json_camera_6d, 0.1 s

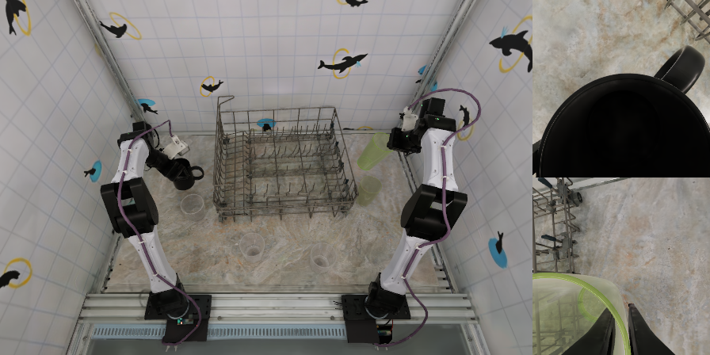R 430 -113 974, -15 5 99, 97 19 14, 9. L -320 -27 1041, 36 29 89, 72 52 -46, 80. Camera 971, -2 -57 -82
{"right": {"position": [0.430, -0.113, 0.974], "rotation": [0.180, -0.981, 0.073, 0.972, 0.189, 0.139], "gripper": 0.009}, "left": {"position": [-0.320, -0.027, 1.041], "rotation": [0.596, -0.803, 0.018, 0.717, 0.522, -0.463], "gripper": 0.080}}

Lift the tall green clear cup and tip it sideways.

{"right": {"position": [0.422, -0.120, 0.932], "rotation": [0.256, -0.964, 0.067, 0.914, 0.264, 0.309], "gripper": 0.004}, "left": {"position": [-0.326, -0.036, 0.971], "rotation": [0.609, -0.793, -0.033, 0.707, 0.561, -0.431], "gripper": 0.075}}
